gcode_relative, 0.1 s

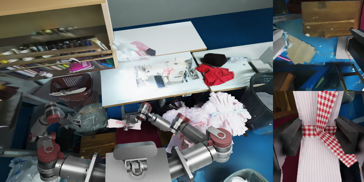R 336 87 55, 23 39 -89, 97 -12 20, 39. L 315 462 145, -2 -1 -100, 3 -100 1, 82. Camera -120 -11 1279, 53 -2 -85, -9 -100 -3

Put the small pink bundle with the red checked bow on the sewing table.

T1 G91 G1 X0.2 Y0.2 Z-0.5 A0.0 B0.0 C0.0 S0.0
